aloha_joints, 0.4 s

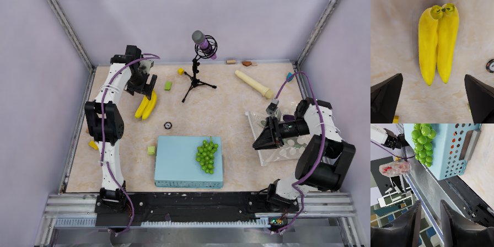R joints -20 87 62 -93 -57 -38, 180 -231 183, 3 88 -48, 5 -48 -88, 25. L joints -8 126 121 -67 4 11, 465 243 120, 28 -10 -95, -33 -94 0, 84. Camera -159 13 964, 48 3 -87, 0 -100 -3
[-0.133, 2.197, 2.107, -1.165, 0.064, 0.194, 0.96, -0.347, 1.515, 1.078, -1.623, -0.987, -0.656, 0.28]

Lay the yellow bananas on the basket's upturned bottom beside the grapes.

[-0.147, 2.311, 2.083, -1.112, 0.064, 0.268, 0.96, -0.347, 1.516, 1.077, -1.642, -0.987, -0.657, 0.28]
